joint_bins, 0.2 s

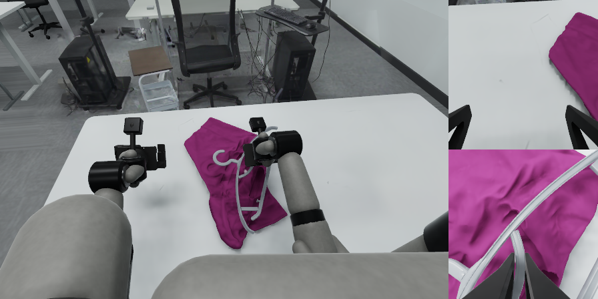R joints 11 -9 -17 -113 -8 73 -1, 546 -25 92, 55 21 -81, 21 -97 -11, 10. L joints 21 21 17 -136 18 58 -6, 519 297 151, 80 -1 -60, 0 -100 1, 89. Torso joints 708. Base. Camera 66 61 653, 68 1 -74, 0 -100 -1

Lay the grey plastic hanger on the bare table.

128 128 128 128 128 128 128 0 128 128 128 128 128 128 128 253 128 129 120 129
